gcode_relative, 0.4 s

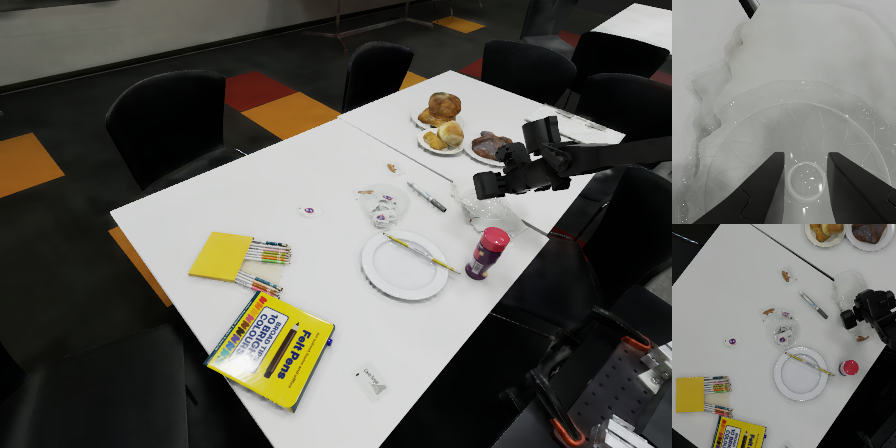R 528 -218 67, 57 -24 -79, -38 -93 1, 14. Camera 248 531 592, 54 -46 -71, -60 -80 7

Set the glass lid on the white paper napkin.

G91 G1 X-0.5 Y1.2 Z-2.3 A0.2 B0.3 C-0.1 S40.0
